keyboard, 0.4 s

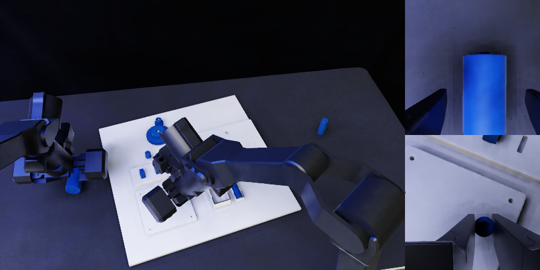R -61 691 438, -37 86 35, 72 3 69, 9. L -299 693 477, -2 94 34, 100 0 6, 53. Camera 734, -1 76 65, 100 1 0

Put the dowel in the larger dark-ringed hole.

R> d1 f6 q1 l1 x9 L> a1 f10 w2
